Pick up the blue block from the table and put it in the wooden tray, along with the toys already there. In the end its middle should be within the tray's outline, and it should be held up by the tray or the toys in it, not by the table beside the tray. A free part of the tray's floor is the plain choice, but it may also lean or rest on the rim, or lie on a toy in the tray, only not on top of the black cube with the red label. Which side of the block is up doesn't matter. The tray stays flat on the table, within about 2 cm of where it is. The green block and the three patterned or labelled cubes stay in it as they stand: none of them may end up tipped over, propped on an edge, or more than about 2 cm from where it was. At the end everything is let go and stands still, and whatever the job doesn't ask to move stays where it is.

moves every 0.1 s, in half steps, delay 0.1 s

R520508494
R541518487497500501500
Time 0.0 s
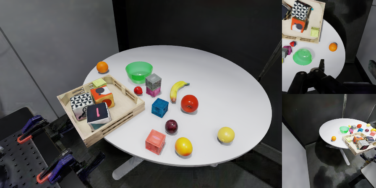C541 R405502385507596527420489559088e365439252

R572532480496498500500
R600544472494496499500
R626556466494494499500
R643564463494494499500
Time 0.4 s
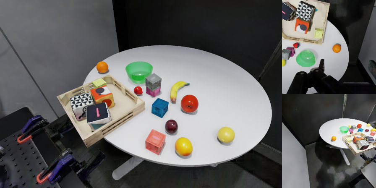C541 R414506382506597525421490560088e366438254

R653572460494494499500
R657578460492494499500
R657582460492492499500
R657584460492492499500
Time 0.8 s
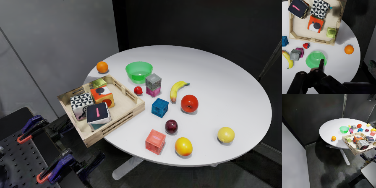C541 R436516376504598521420491560088e372435260

R655586461492492499500
R657586462492492499500
R655588466492492499500
R656588468492492499500
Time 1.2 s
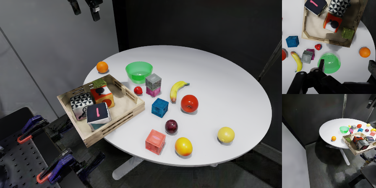C541 R455528370503598517419492558088e379433268

R655594470489492500500
R655598470489492500500
R654604472489492500500
R652608473490492498500
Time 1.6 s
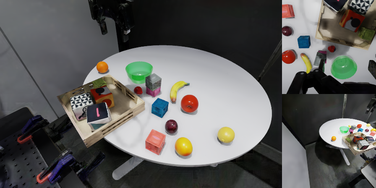C541 R476541364502599513418494557088e392433280

R647616473490492498500
R640622475492492499500
R630628479491492500500
R622634482493494501500
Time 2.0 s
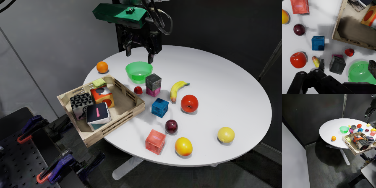C541 R498561357501600507417497555088e410439294

R605634490495494502500
R591632492496494500500
R571620497496494500500
R556610501
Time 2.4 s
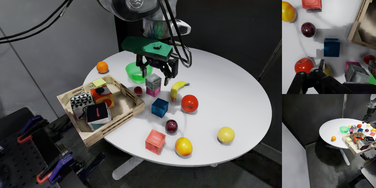C541 R511581353500600502416499554088e424449304

R541592505
R530578507501496498500
R521548507
R516522509
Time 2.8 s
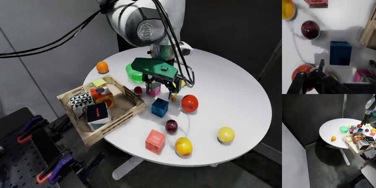C541 R515596353499600499415500553088e432457310

R514504508
R512494507
R507494505
R502498501
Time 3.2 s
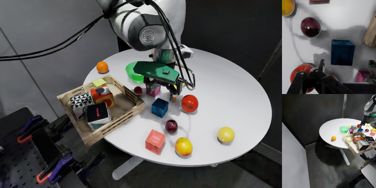C541 R517598354500600499415500552088e434459311

hold
hold
hold
R496500498
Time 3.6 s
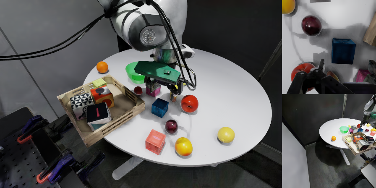C541 R517598354500600500415500552088e435460311

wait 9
R505520504500502500500
R511540509500504500500
R514560513
R518576514499506502500
R518576514
R517570512
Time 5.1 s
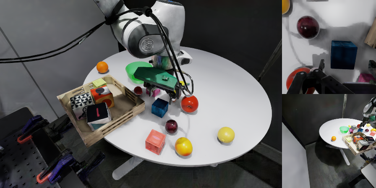C541 R517604354500600500415500553088e436462312

R515554511
R513542510
R511528509
R511520509
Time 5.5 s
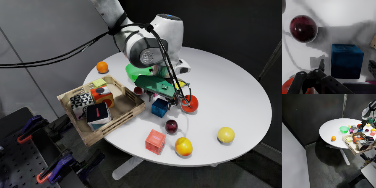C541 R517611354499600500416499554088e439467314

R511514509501502498460
R511510509501502498460
R509510509500502500460
R508510508500502500460
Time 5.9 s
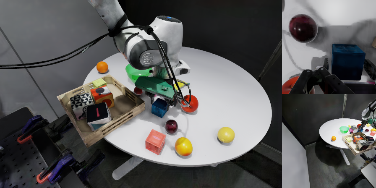C541 R517612354500600500416500554069e440468315

R508510508500502500460
R508510508500502500460
R508510508500502500460
R508510508500502500460
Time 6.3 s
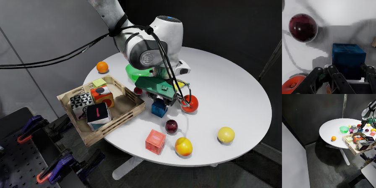C541 R517612354500600501416500554046e440468315

R506510507500502500460
R506510507
R506510507
R506510507
R507510505
R507488505
R505466504
R502432505
R497404503
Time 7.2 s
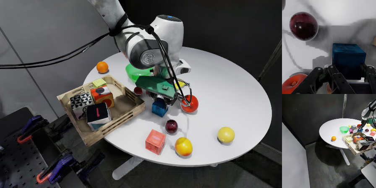C541 R518611354500600501416500554046e440468314

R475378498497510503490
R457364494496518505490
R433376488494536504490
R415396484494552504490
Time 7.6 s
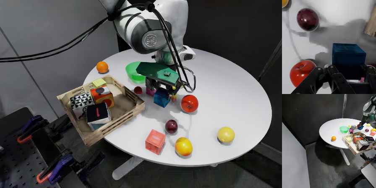C541 R519597358501600503419499558046e435461312

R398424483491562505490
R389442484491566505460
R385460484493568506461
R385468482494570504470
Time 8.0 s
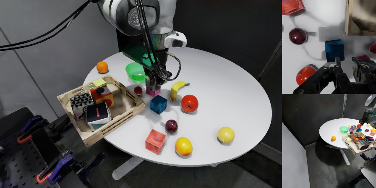C541 R511588359501600503436499577029e427453310

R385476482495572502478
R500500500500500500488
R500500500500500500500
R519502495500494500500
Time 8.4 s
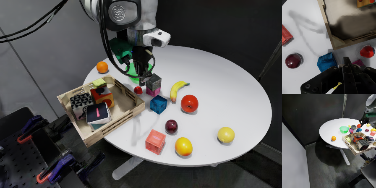C541 R498586361500600501461499592000e419448309

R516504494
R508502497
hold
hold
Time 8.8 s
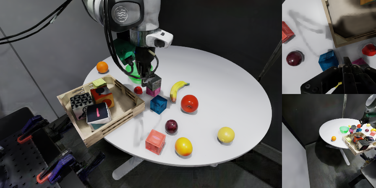C541 R500586360500600501460499592000e420449309

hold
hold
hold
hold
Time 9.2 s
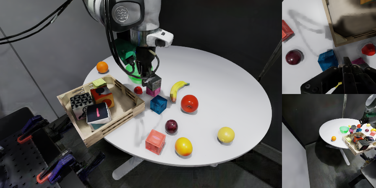C541 R500586360500600502459498591000e421449310

hold
R516506494499486502540
R530510491497474501540
R551520488497460501540
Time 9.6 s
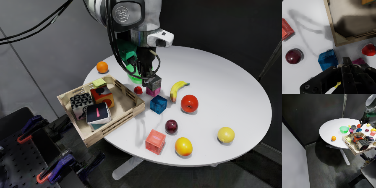C541 R501587360500600502456499590008e421450310

R565528487497452501540
R568536489497446501540
R567542492497444501540
R554548497498448499540
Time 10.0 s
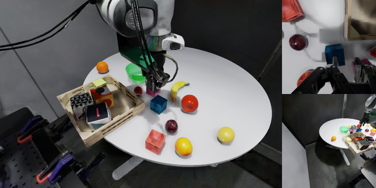C541 R508589358500600501439499579040e426453311

R541550501496452498533
R524536504496468498523
R515520506498480499514
R509506509499490497505
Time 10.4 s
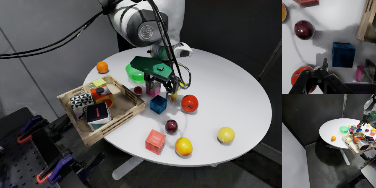C541 R515596356498600500421499562079e433459312

R506498507499494497500
R505496504
R501498503
hold
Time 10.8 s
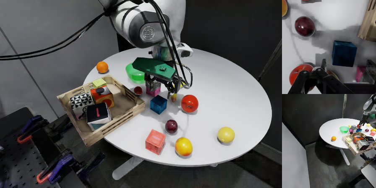C541 R516597357499600500419499559081e434460312

hold
hold
hold
hold
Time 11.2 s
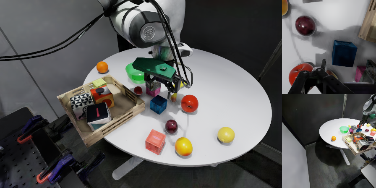C541 R516597357499600499419500558081e434460312

hold
R503522503
R507544505501506498500
R510564507
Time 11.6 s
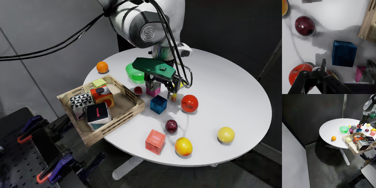C541 R516597357499600499419500559081e434460312

R513578506
R511576505
R509570504
R507552505
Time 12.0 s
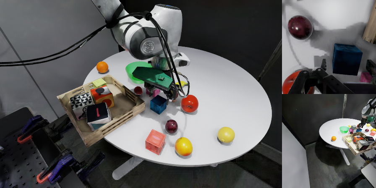C541 R516607357499600499420500560081e437465314

R505538504
R505524504
R505516504
R505510504503502499460
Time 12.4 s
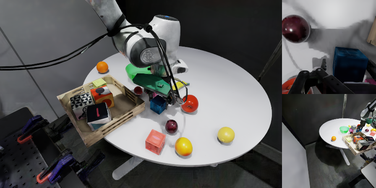C541 R516612356500600498420501560081e440468316

R505508504503502499460
R505508504503502499460
R505508504503502499460
R505508504503502499460
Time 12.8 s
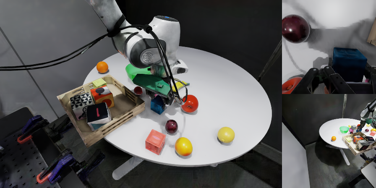C541 R516613357500600499420501560053e440468316

R503508503502502501460
R503508503502502501460
R503508503502502501460
R503508503502502501460
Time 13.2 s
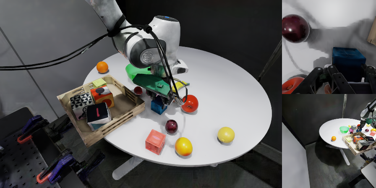C541 R516613357500600499420500560046e440468316

R504508502
R504508502
R504508502
R504508502
R504482502
R502458501
R502420501
R496386498
R475360493498514504490
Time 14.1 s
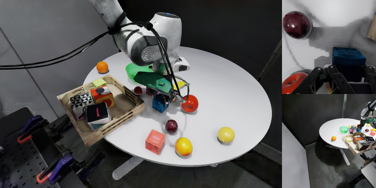C541 R518609358501600500421500561046e439467315

R457346488498528504490
R422360483496546505490
R391380480496560505490
R362416481496568505490
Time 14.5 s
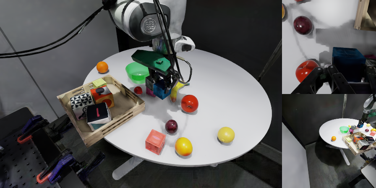C541 R516590360501600502431499573046e431457311

R347442480496572505490
R340466477496572505490
R342480476497574503490
R356494476497570501490
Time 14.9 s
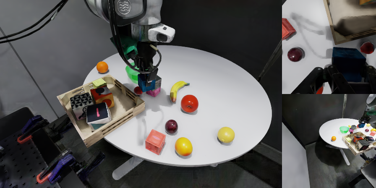C541 R498583361499600501462499593046e419447308

R369506475498568499490
R399520475499546497490
R425532478499528497490
R455522478501512498490
